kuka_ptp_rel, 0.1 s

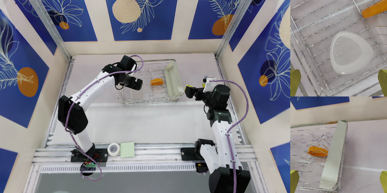R joints -8 46 36 -12 -25 4, 306 -280 232, 89 29 -35, 22 -95 -22, 93. L joints -34 102 93 -54 -5 -9, 369 73 182, 42 -19 -89, -39 -92 1, 93. Camera -171 -14 944, 50 1 -86, -1 -100 -1

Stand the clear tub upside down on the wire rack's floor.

R: GRIP(92.9)
L: PTP_REL {A1 2.96, A2 -5.72, A3 -5.75, A4 3.06, A5 -0.23, A6 0.46}
L: GRIP(92.8)
